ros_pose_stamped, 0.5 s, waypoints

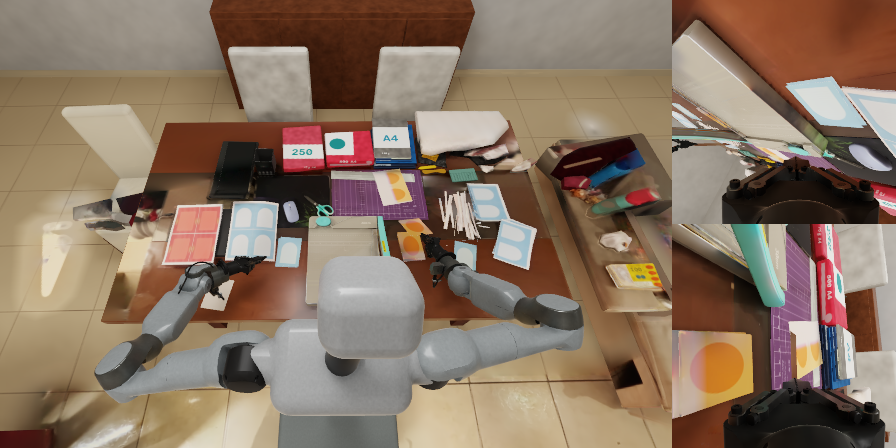R 555 -350 126, 84 26 -47, 49 0 87, 2. L 440 291 147, 51 -72 -47, 61 69 -38, 0. Camera -114 13 1398, 49 0 -87, 0 -100 0
right_pose: {position: {x: 0.5549, y: -0.3500, z: 0.1258}, orientation: {x: 0.560, y: 0.650, z: 0.434, w: 0.274}}
right_gripper: {position: 0.0017}
left_pose: {position: {x: 0.4403, y: 0.2911, z: 0.1469}, orientation: {x: 0.211, y: 0.832, z: -0.331, w: 0.392}}
left_gripper: {position: 0.0000}

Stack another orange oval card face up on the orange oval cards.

right_pose: {position: {x: 0.5236, y: -0.3428, z: 0.1056}, orientation: {x: 0.558, y: 0.645, z: 0.416, w: 0.316}}
right_gripper: {position: 0.0000}
left_pose: {position: {x: 0.4377, y: 0.3158, z: 0.1366}, orientation: {x: 0.177, y: 0.857, z: -0.306, w: 0.375}}
